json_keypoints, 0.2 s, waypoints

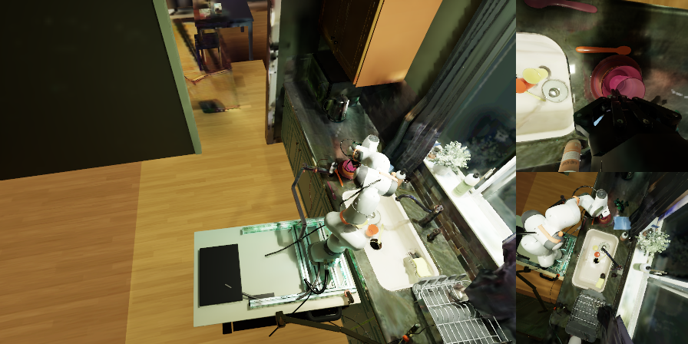R 309 567 111, -2 13 -99, -6 99 13, 3. Camera -558 -589 1702, 7 60 -80, 99 -12 0
{"arm": {"points": [311.8, 550.9, 229.7, 310.2, 555.0, 109.2, 308.7, 578.2, 112.3]}}

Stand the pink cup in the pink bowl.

{"arm": {"points": [311.8, 550.9, 229.7, 310.8, 544.6, 107.8, 308.1, 588.6, 113.7]}}
